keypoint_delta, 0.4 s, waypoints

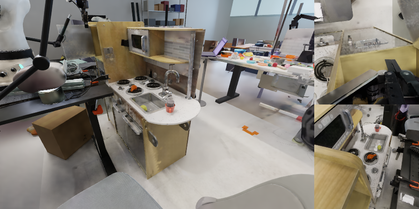R -522 17 1198, -12 99 10, -48 -15 87, 4. Camera 447, 0 49 87, 100 0 0

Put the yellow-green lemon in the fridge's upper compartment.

R529495444551502456510504518
